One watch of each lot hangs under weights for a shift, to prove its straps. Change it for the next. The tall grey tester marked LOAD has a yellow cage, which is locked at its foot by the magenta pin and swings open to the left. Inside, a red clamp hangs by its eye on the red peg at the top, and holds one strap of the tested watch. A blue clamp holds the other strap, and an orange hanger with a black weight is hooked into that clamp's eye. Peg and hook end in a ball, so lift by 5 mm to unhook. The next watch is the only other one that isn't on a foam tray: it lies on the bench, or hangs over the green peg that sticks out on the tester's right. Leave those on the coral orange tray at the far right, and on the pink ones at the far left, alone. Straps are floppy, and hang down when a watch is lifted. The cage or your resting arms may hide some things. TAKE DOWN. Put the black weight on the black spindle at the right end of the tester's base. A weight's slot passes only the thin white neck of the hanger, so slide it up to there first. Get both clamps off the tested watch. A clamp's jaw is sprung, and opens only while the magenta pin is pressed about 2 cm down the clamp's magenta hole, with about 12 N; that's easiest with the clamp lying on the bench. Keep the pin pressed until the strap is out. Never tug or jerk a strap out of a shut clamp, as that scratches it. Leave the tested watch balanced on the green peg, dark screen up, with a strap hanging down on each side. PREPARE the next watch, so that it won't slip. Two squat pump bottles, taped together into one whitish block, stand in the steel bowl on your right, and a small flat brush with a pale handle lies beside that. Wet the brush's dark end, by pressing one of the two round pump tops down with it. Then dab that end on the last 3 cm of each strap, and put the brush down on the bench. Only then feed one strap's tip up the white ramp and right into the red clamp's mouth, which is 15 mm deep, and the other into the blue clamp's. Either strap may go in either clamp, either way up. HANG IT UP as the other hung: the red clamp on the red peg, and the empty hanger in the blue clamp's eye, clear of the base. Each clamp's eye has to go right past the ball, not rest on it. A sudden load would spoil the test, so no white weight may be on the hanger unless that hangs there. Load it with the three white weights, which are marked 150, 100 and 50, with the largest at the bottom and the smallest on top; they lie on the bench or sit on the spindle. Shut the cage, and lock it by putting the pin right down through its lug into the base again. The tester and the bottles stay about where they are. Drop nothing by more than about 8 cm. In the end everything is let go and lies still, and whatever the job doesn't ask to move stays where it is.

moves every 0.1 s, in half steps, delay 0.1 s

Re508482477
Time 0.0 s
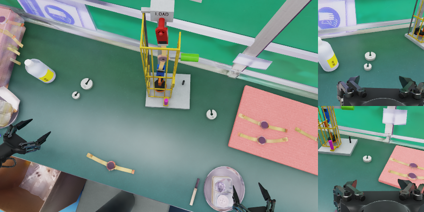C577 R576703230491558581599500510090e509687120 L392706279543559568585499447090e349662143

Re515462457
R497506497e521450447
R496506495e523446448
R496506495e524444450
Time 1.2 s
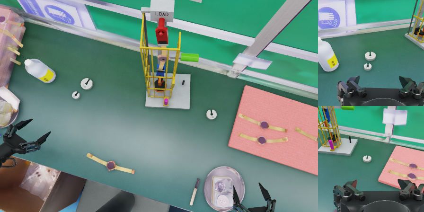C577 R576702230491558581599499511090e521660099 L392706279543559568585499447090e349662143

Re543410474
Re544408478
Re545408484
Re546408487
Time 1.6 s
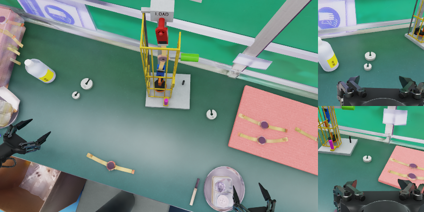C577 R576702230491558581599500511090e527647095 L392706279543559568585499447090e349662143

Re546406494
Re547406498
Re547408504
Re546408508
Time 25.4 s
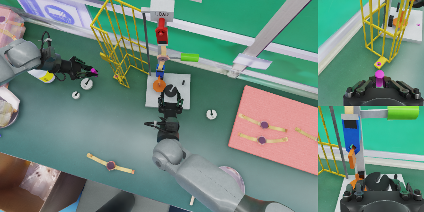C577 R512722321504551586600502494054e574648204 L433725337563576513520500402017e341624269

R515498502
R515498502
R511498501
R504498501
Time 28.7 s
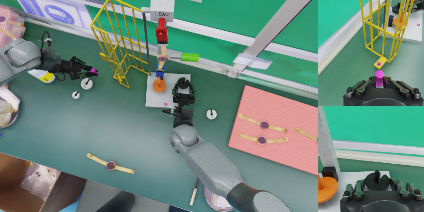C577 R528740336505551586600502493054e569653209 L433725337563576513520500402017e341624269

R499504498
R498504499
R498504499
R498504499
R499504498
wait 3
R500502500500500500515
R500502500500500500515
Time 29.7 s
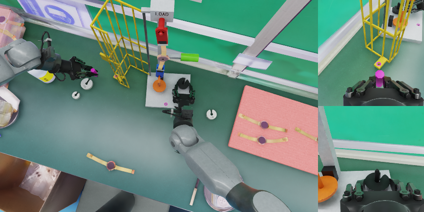C577 R527741336505551586600502494054e569653209 L433725337563576513520500402017e341624269

R500500500500500500513
hold
hold
hold
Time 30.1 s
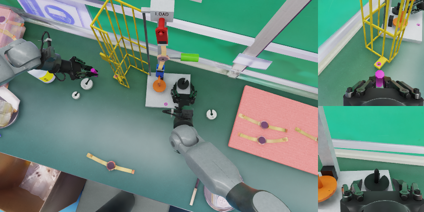C577 R528741336505551586600502493067e570653208 L433725337563576513520500402017e341624269

hold
R495482468
R491462438
R473446433508500500500
R460436445515502500500
R436438449516500500500
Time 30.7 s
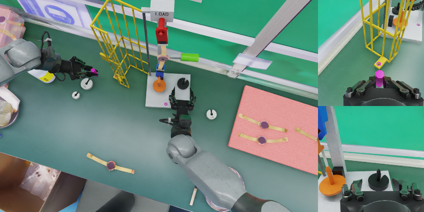C577 R524732326506547588600501493067e573651204 L433725337563576513520500402017e341624269

R428436455518500499500
R422438459519500501500
R417436461519500501500
R416438459519500501500
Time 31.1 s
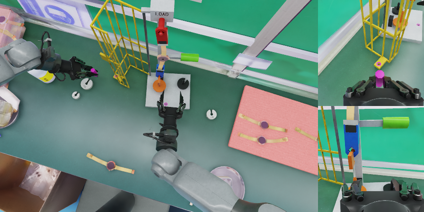C577 R512718318508533594600500491067e572653203 L433725337563576513520500402017e341624269

R414438459519500501500
R445468474511500501500
R473494491
hold
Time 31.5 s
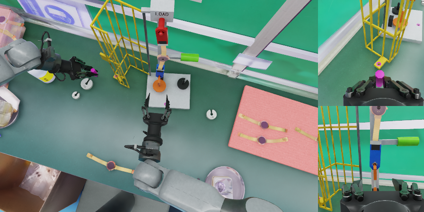C577 R499708312509523597600502491067e568658206 L433725337563576513520500402017e341624269

hold
hold
R501502525498502501466
R499504544498502501466
R499496542502502499476
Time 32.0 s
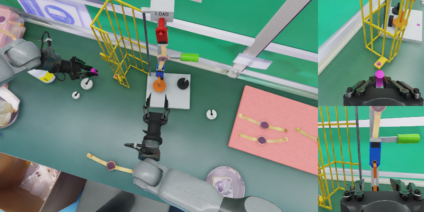C577 R499710314509525596599502490049e568658207 L433725337563576513520500402017e341624269

R501498535502502499493
R500502531
R502498531
R501498520
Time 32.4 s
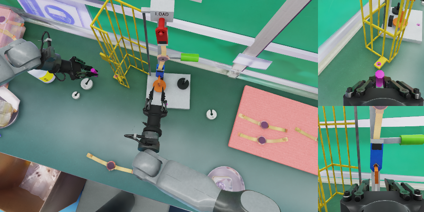C577 R499710321510524597599502489034e566659210 L433725337563576513520500402017e341624269

R502500516
R500500516
R502500516
R502498514
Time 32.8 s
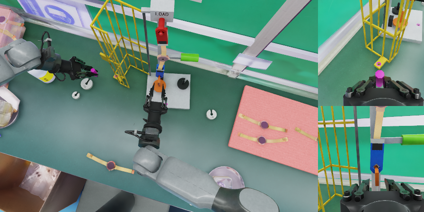C577 R499711323510524597599502489034e565659211 L433725337563576513520500402017e341624269

R502500514
R502498514
R501498512
R500498508
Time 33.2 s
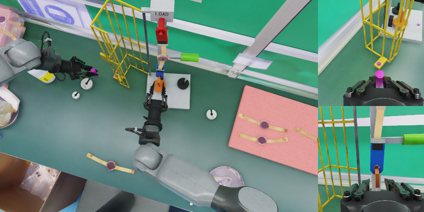C577 R500711326510524597599502489034e564659212 L433725337563576513520500402017e341624269

R501496504
R501496502
R501496502
R501496502
hold
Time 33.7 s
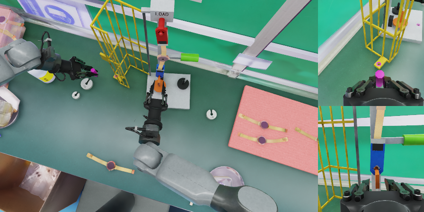C577 R500711326510524597599502489034e564660212 L433725337563576513520500402017e341624269

R500500500500500500466
R500500500500500500466
R500500500500500500477
R500500500500500500493
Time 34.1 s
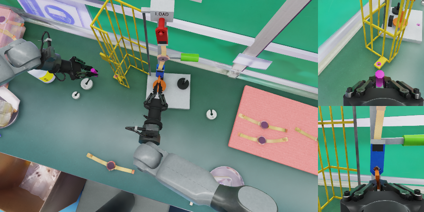C577 R500711326510524597599502489008e564659213 L433725337563576513520500402017e341624269

R500500500500500500493
R500500500500500500493
R500494500
R500486500
R500488492
R502492483
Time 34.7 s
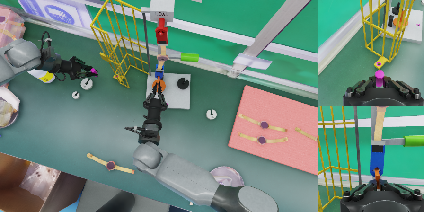C577 R499710326510524597599502489008e564659212 L433725337563576513520500402017e341624269

R499498473
R498504471
R499504480
R500502484
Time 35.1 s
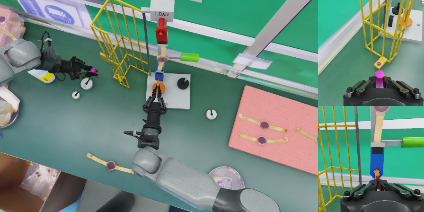C577 R499709322510524597599502489008e565659211 L433725337563576513520500402017e341624269

R500502484
R499504482
R500504484
R501502487
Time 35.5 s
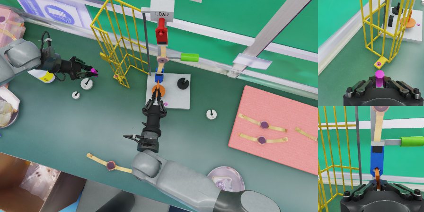C577 R499709319510524597599502489008e566659210 L433725337563576513520500402017e341624269

R501502487
R501500487
R499502490
R500502494e501510489
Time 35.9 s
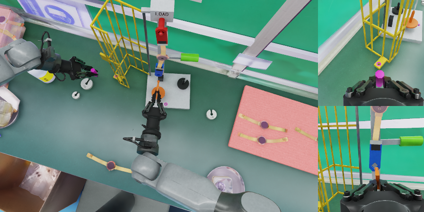C577 R498709317510524597599502489008e566660209 L433725337563576513520500402017e341624269

R501502496e499508490
hold
hold
hold
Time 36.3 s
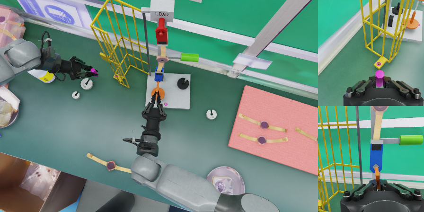C577 R498709317510524597599502489008e566660208 L433725337563576513520500402017e341624269

hold
hold
hold
R531502498
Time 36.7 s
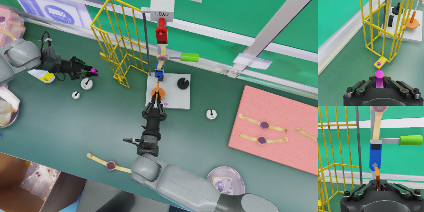C577 R498709317510524597599502489008e567660207 L433725337563576513520500402017e341624269

R561504494500498500493
R567506494
R571506493498498499493
R568506492
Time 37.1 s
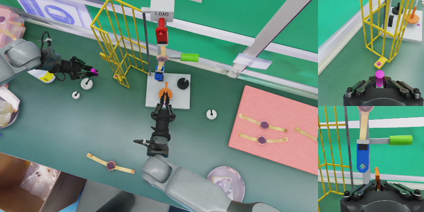C577 R507710316508524597600502491008e571656201 L433725337563576513520500402017e341624269

R570504491
R558508492499500498493
R548508495
R548508495499500498493
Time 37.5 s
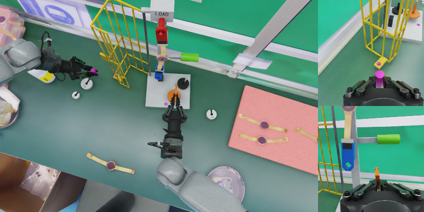C577 R518710314506524597600502493008e576650194 L433725337563576513520500402017e341624269

R536506496
R531508498
R520506499
R510510499
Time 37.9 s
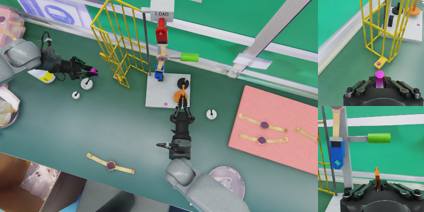C577 R524711314506524597600502493008e578648191 L433725337563576513520500402017e341624269

R504512499
R502516499
R498516499
R498516499
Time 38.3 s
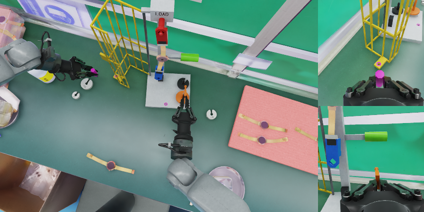C577 R526713314507524597600501493008e578648190 L433725337563576513520500402017e341624269

R498516499
R498512501
R498508501
R496504501
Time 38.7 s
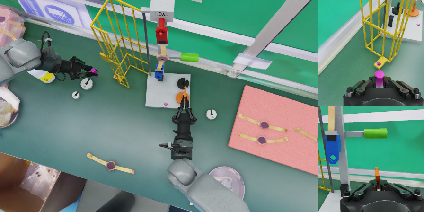C577 R526715314507524597600501493008e578649191 L433725337563576513520500402017e341624269

R496504499
R496504499
hold
hold
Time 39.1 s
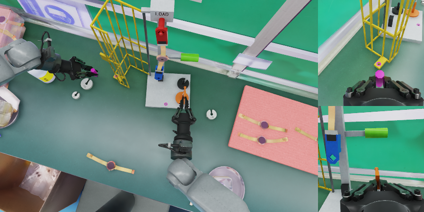C577 R526715314506524597600501493008e578649191 L433725337563576513520500402017e341624269

hold
hold
hold
hold
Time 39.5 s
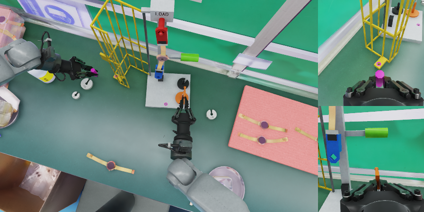C577 R525715314506524597600501493008e578649191 L433725337563576513520500402017e341624269

hold
hold
hold
hold
R500500500500498500540
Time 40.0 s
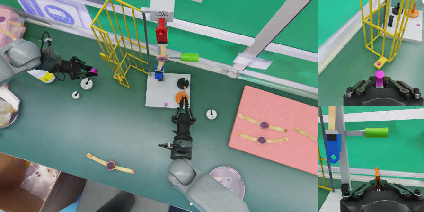C577 R525716314506524597600501493008e578649191 L433725337563576513520500402017e341624269

R500500500500498500540
R504500499500500500536
R506500498500500500516
R504502499
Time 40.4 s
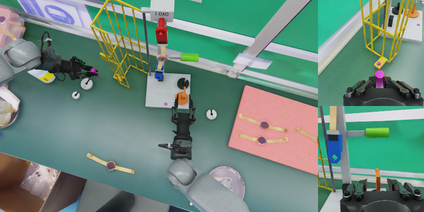C577 R525715314506524597600502494047e578649191 L433725337563576513520500402017e341624269

hold
hold
hold
R496490472
R495478443498500501500
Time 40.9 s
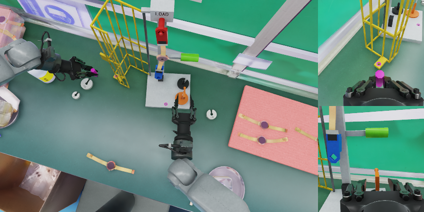C577 R525715313506524597600502494049e578648190 L433725337563576513520500402017e341624269

R492480440
R485448469490500501500
R476414494484500500500
R468372519486500502500
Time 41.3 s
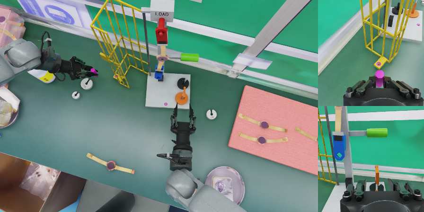C577 R523710304506531595600501493049e581643185 L433725337563576513520500402017e341624269

R468368527486500502500
R465364530488498503500
R465364532488498501500
R465366532488498501500
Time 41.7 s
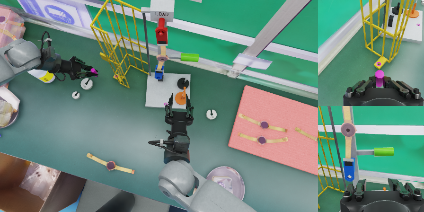C577 R518688307506546589600501492049e583635187 L433725337563576513520500402017e341624269

R458362534488496503500
R459364534488498501500
R460362536490498501500
R458364536490496501500
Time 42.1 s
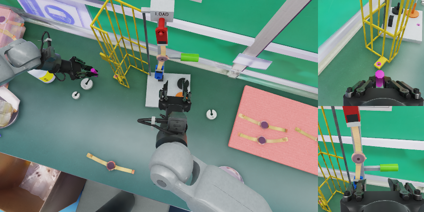C577 R512666311506558581600501492049e581627198 L433725337563576513520500402017e341624269

R460364536488498501500
R459366534488498501500e464396574
R458368534488498501500e461378561
R467366532487500499500
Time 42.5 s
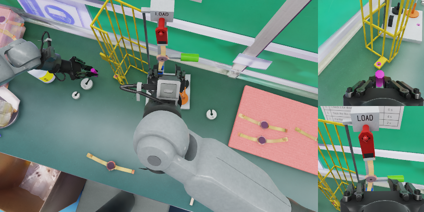C577 R505644316504568573600502493049e575612213 L433725337563576513520500402017e341624269

R465368532485498500500
R475416521494498500500e465422522
R485460512e486456502
hold
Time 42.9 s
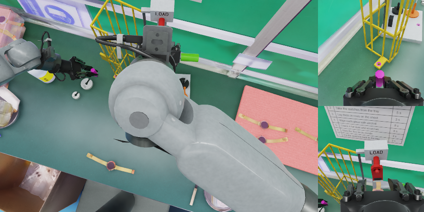C577 R500624321503574567600502493049e568595221 L433725337563576513520500402017e341624269

hold
hold
hold
hold
hold
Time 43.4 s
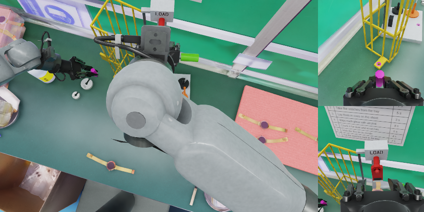C577 R500624321504574567600501493049e568594220 L433725337563576513520500402017e341624269

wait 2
R504520522
R509534539
R509538533e496486499
R505532526e494472493
R511520526
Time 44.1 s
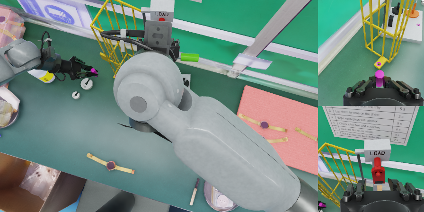C577 R500630327503574567600502494049e567594221 L433725337563576513520500402017e341624269

R506520523
R502520516
R501518512e495480497
R501514512e494474493
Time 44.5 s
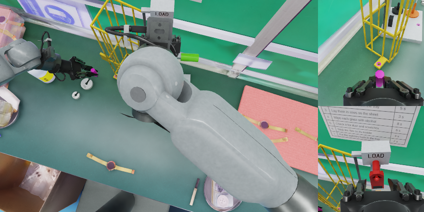C577 R501634331503574567600502494049e566592222 L433725337563576513520500402017e341624269

R507506511
R503506510
R500508508
R500510508
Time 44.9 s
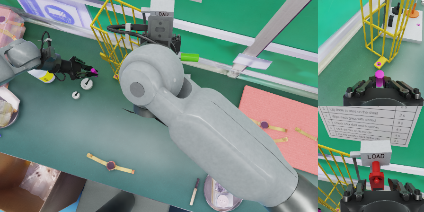C577 R502635333504574567600501493049e565589222 L433725337563576513520500402017e341624269

R500512508e496488499
R502510506e495486497
R502502501
R501498502
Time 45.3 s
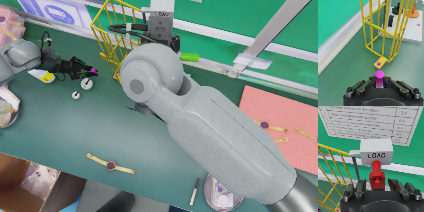C577 R502637334504574567600501493049e564588222 L433725337563576513520500402017e341624269

R500498500
hold
hold
R500500500500500500460
R500500500500500500460
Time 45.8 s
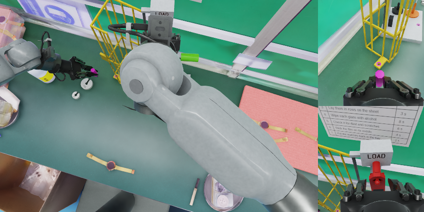C577 R502637334504574567600501493044e564588222 L433725337563576513520500402017e341624269

R500500500500500500461
R502500499500500500470
R502500499500500500470
R502500499500500500470
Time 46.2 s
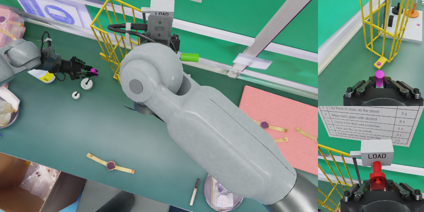C577 R501637334503574567600501494030e564588222 L433725337563576513520500402017e341624269

R502494499
R502488499
R501490489
R501490479
